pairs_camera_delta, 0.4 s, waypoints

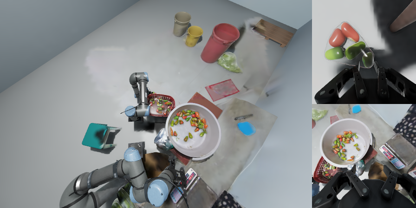R 139 434 627, 45 24 86, 9 95 -30, 88. L -115 -133 1726, 20 37 91, -33 90 -30, 50. Camera 1633, 0 -30 -95

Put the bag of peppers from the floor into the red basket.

L: position x=+0 y=+0 z=+1 rotation rx=-0.1 ry=-0.1 rz=-0.1 grip=-40
